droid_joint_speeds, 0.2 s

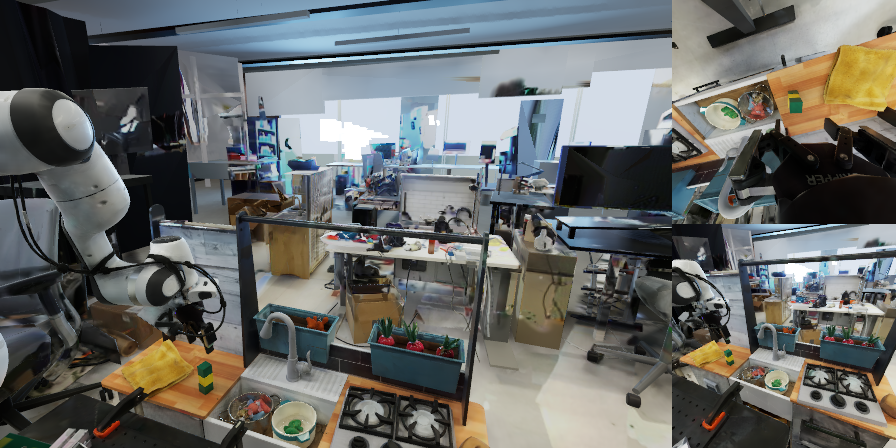R joints 34 38 -14 -123 15 168 21, 562 179 264, 16 -2 -99, 20 98 2, 79. Camera -38 -477 840, 90 36 -26, 37 -93 0

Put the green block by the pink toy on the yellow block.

[0.02, -0.10, -0.02, -0.10, -0.02, 0.00, 0.00, 0.00]
